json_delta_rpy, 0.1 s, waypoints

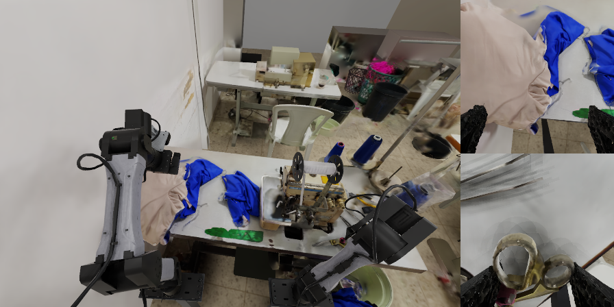R 168 -460 22, -2 15 -99, -93 -36 -4, 62. L 276 265 324, 49 2 -87, -1 -100 -3, 94. Camera -127 30 817, 69 2 -72, 5 -100 2

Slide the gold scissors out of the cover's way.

{"right": {"position": {"x": -9.2, "y": -9.7, "z": 2.0}, "rotation": {"roll": 1.6, "pitch": 1.4, "yaw": 2.7}, "grip": 0.59}}
